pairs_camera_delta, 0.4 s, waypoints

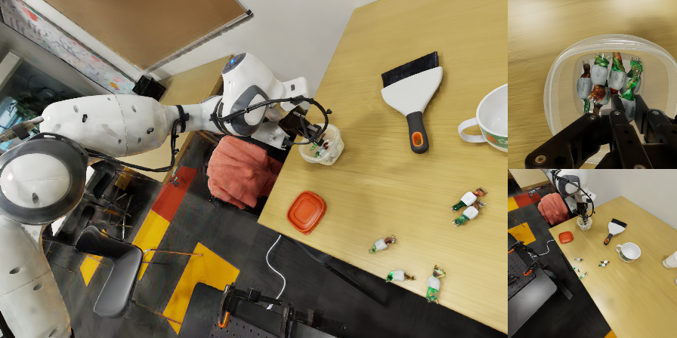R 185 -82 817, 67 45 59, -50 -31 81, 15. Camera 631, -67 -44 -59

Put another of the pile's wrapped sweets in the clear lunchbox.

position x=-34 y=-15 z=-38 rotation rx=+1.9 ry=+1.4 rz=+1.5 grip=+31
